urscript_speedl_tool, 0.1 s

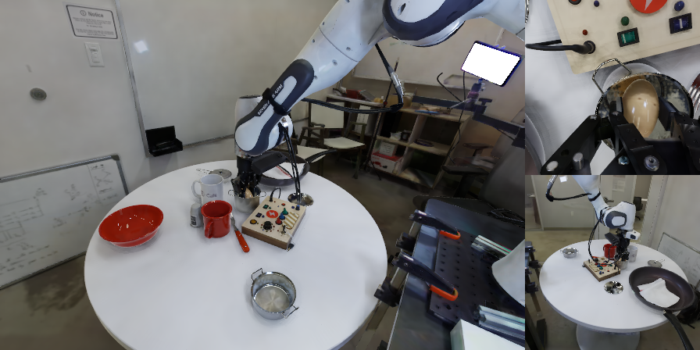R -32 453 689, 0 100 0, -65 0 -76, 44. Camera 498, 2 47 88, 100 -5 0

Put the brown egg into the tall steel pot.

speedl(in_tool([0.000, 0.000, 0.000, 0.00, 0.00, 0.00]), a=5)
rq_move(226)
